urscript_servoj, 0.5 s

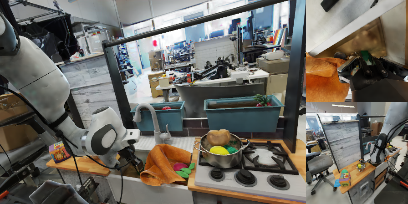R joints 10 77 -12 -89 9 175 26, 640 -37 38, 18 -14 -97, 45 89 -5, 29. Camera 188 -407 537, 85 42 -31, 38 -90 -20
servoj([0.1771, 1.3365, -0.2019, -1.5577, 0.1530, 3.0499, 0.4528])
rq_move(171)

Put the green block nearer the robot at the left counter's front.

servoj([0.1431, 1.1116, -0.1458, -1.7397, 0.1455, 2.9700, 0.3669])
rq_move(254)
